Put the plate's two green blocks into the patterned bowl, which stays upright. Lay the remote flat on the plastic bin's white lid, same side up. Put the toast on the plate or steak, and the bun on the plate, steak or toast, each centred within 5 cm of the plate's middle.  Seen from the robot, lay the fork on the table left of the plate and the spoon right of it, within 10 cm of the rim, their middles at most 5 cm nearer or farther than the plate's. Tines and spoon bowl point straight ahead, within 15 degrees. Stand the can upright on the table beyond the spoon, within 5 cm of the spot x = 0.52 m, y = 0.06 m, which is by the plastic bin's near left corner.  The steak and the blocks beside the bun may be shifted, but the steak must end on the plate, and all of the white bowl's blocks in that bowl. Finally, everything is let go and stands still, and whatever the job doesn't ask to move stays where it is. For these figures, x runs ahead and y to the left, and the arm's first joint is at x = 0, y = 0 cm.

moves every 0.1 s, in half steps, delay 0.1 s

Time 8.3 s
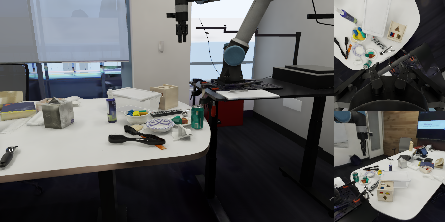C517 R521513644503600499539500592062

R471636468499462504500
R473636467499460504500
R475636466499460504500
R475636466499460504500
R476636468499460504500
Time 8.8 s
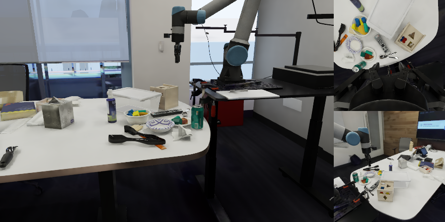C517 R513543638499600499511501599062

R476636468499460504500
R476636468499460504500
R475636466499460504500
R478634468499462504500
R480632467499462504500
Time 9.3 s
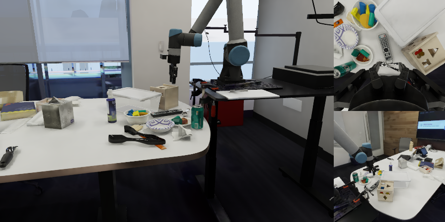C517 R506573632494600498480501598062

R483610472501468502500
R487594475501472502500
R494560483500482500500
R498544488500488500500
R501518491500494500500
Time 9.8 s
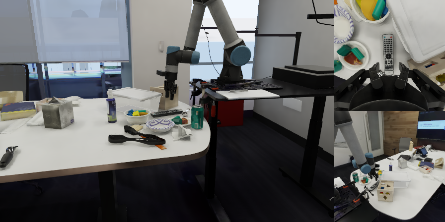C517 R501595627492600497460500592062

R502510493
R505502496
R505502496
R507502495
R505502496
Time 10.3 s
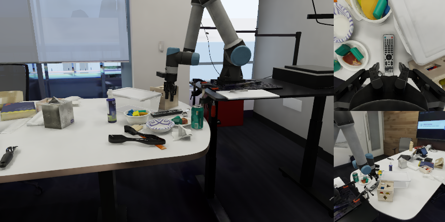C517 R501596627492600497458500591062

hold
hold
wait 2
R497512499502500493500
R496526499504498488500
R493556498505498485500
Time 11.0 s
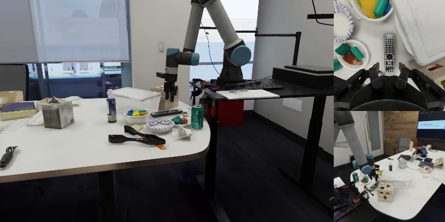C517 R502597626493600497458500591062

R496578499505498490500
R496584499504500494500
R498572501
R498548501
R498534501
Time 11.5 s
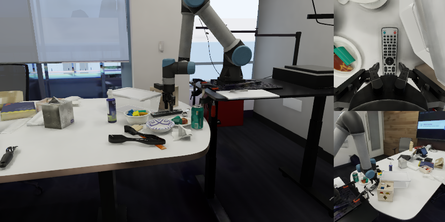C517 R501613626500600500457500590062

R496516501500500500492
R496508501500500500492
R498500501500500500494
hold
R499498503500500500493
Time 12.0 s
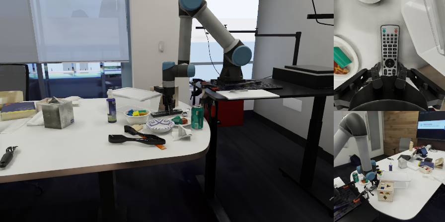C517 R501616626501600500457500590054

R499496503500500500493
R499496503500500500460
R499496503500502500460
R499496503500502500460
R497496503500502500460
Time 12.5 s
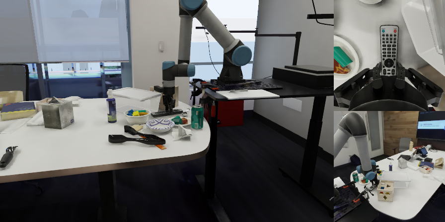C517 R501616626501600500457500590045

R499496503500502500460
R499496503
R499498503
R497498503
R497498503
R499498503
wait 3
R499486503
R498472501
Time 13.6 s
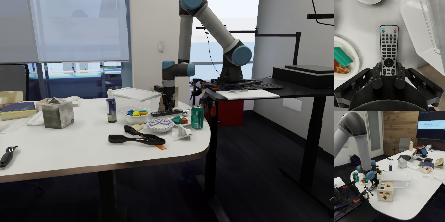C517 R501615626501600500457500590045

R500450500500492500490
R500440500500484500490
R502416499500464500490
R502404499500448500490
R502390499500436500490
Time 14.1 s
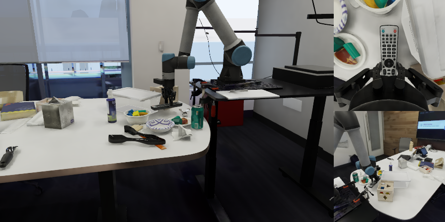C517 R501602626501600500445500583045

R502390499500436500490
R495398504500442500490
R488412507500446500490
R463440515500452500490
R447460523500454500490
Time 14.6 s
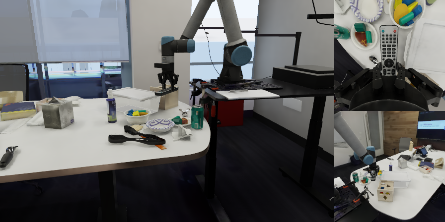C517 R499579627501600500413501549045

R419486536500448500490
R407500544500440500490
R396508548500434500490
R397508550500434500490
R396508548500434500490
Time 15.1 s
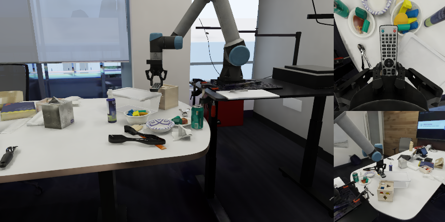C517 R480576635500600500400500506045

R396510548500436500490
R398510547500438500490
R402510546499438498490
R416510539499446498490
R431510531499454498490
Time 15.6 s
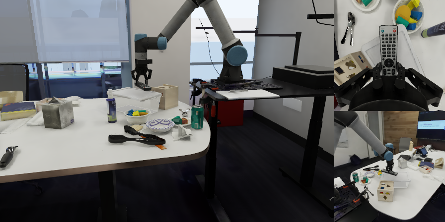C517 R458577645499600500408500461045

R455508523500472500490
R471506515500480500490
R489506506500492500490
R495506504
R501506502
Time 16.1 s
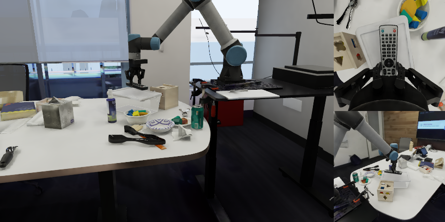C517 R448577649499600500420499440045

R501506502
R501506502
R501506502
hold
hold
hold
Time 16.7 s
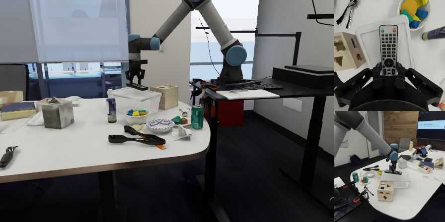C517 R448578650500600500420500440045

hold
R498514501
R496530499
R496536499
R496532499
R498518501
R500508500
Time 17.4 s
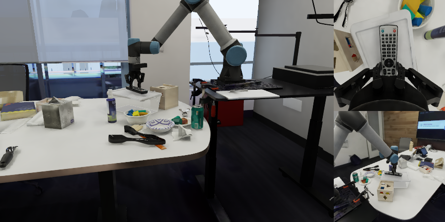C517 R447584650500600500420500440045

hold
hold
hold
R501500497499500498517
R501500497499500498517
R500500500500500500517
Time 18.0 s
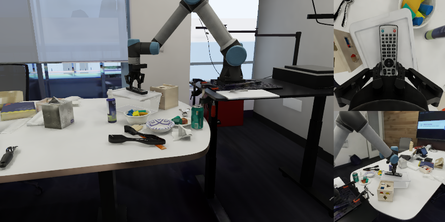C517 R447584650500600500420500440049

R500500500500500500510
hold
hold
hold
hold
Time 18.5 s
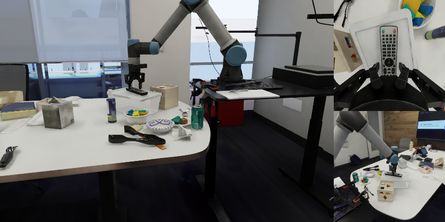C517 R447584650500600500420500440062

R500484500500500500523
R500470500500500500523
R511458490500498500520
R522458477500498500508
R555468446500494500500
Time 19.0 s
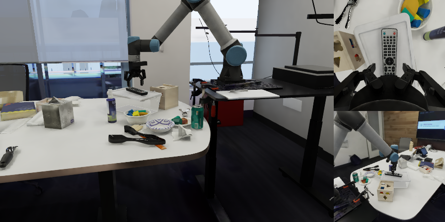C517 R448580649501600500420500440085

R581482420500492500500
R606494398500490500500
R608500393501492502500
R613504389501492502500
R613504389501490502500
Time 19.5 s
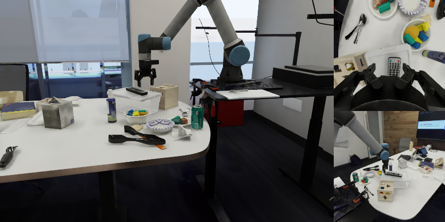C517 R468577631501600500423500436085

R614504391500490500500
R612504392500490500500
R614504391500490500500
R614504391500490500500
R616504392500490500500
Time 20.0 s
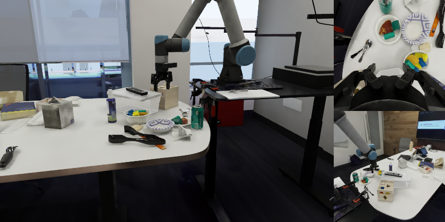C517 R491579610501600500427500432085

R614504393501490502500
R616504392501490502500
R616506392500490500500
R615506395500490500500
R611506396500490500500
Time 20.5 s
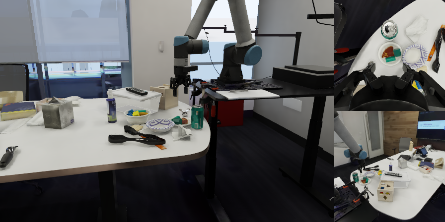C517 R519580584501600500432501427085

R598506412500492500500
R584506425500494500500
R556504450
R538502465
R519502482
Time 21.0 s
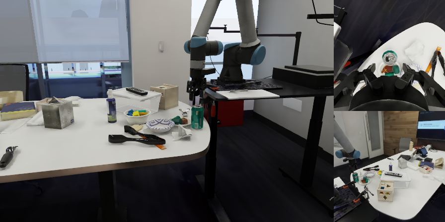C517 R537581568500600500435500424085

R511500490
R507500495
R505500496
R505500496
R505500496
R503500497
hold
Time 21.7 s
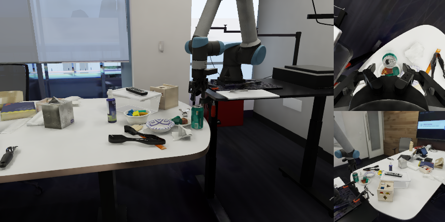C517 R539582566500600500435500424085

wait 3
R500512500
R498524501
R498550501
R498568501
R499568503
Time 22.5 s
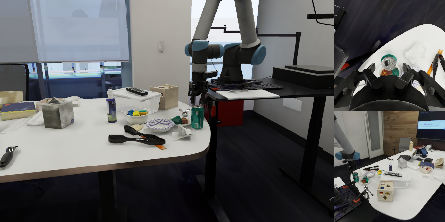C517 R539587566500600500436500423085

R499554503
R501536502
R499528503
R499514503500498500486
R499508503500498500486
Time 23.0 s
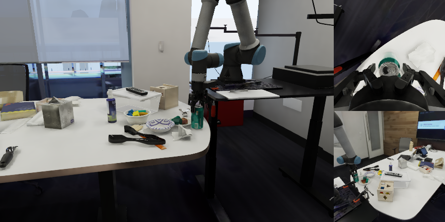C517 R539597566500600500436500423084

R499500503500500500488
hold
R499498503500502500493
R499496503500500500493
R499494503500500500460
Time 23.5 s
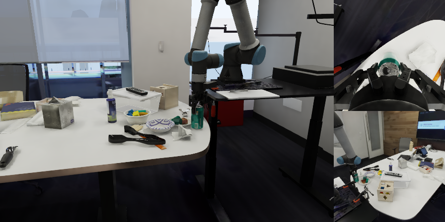C517 R539598566500600500436500423067

R498494501500500500460
R498496501500502500460
R499496503500502500460
R497498503500502500460
R499498503500502500460
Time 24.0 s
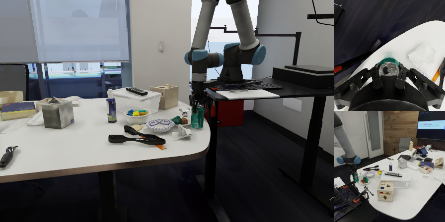C517 R539597566500600500437500423052

R499498503
R497498503
R497498503
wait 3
R498484501
R500468500
R498440501
R498424501
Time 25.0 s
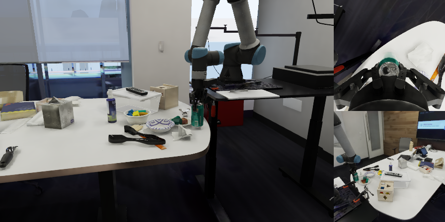C517 R539593566500600500436501423052

R478418521
R457424539
R422458573
R404490592
R390518608
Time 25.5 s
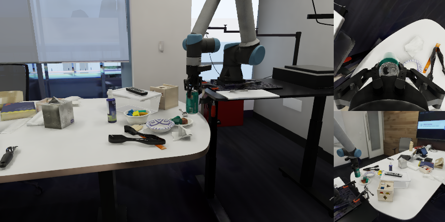C517 R532578572500600500436500423052

R390526608
R391532610
R391532610
R392532607
R393530605
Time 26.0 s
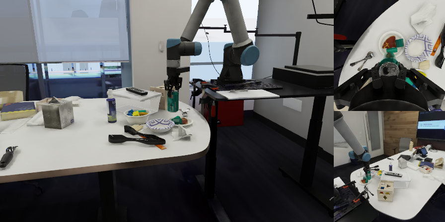C517 R505584600500600500436500423052

R407528591
R422522577
R446516551
R464512534
R484508514
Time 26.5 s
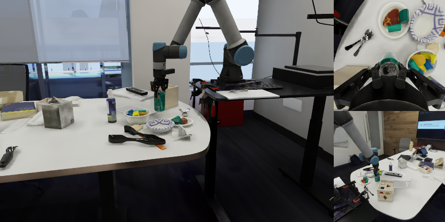C517 R487588617500600500436500423052

R492506507
hold
hold
hold
hold
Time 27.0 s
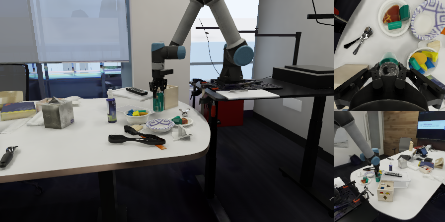C517 R486589618500600500436500423052

hold
R500514500
R500530500
R500536500
R502532499
R502518499
R502508499
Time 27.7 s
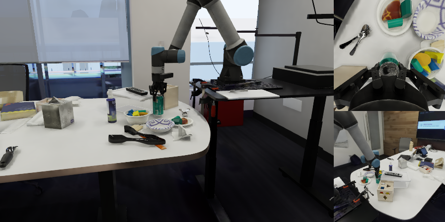C517 R485595618500600500436500423052

hold
hold
R502500499500500500528
R502500499500500500528
R502500499500500500528
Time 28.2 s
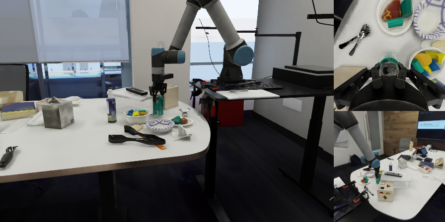C517 R486596618500600500436500423056

R500500500500500500519
R500500500500500500507
hold
hold
R500486500
R500472500
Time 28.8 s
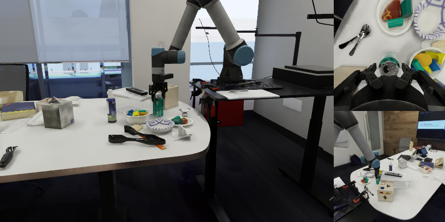C517 R486595618500600500436500423080

R500444500500510500470
R500428500500522500470
R505432490500530500473
R508448482500532500489
R520476461501538502500
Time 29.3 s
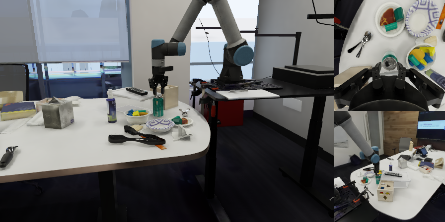C517 R486585618501600500428501431050

R529494445501544502500
R541518426501554502500
R549530417500562500500
R553538411500566500500
R555540410500568500500
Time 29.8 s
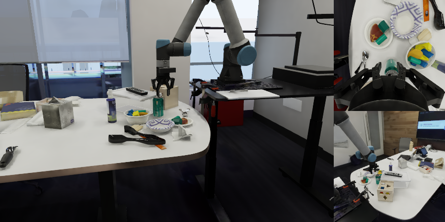C517 R493584607500600501407500464050

R555540410498566501500
R557540409498568501500
R555538412500564500500
R554538415499564498500
R544532427500552500500
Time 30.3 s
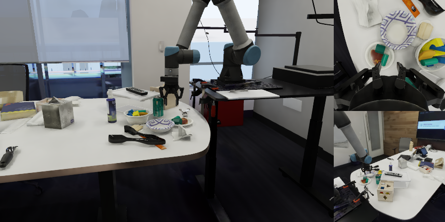C517 R505594586500600500403500523050

R539526437500544500500
R527518456500528500500
R519512470500518500500
R509506484500506500500
R506502487
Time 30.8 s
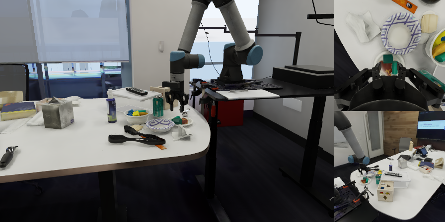C517 R512599576500600500413500550050

R504500492
R504500492
R504500494
R504500494
R504502494
R503502497
hold
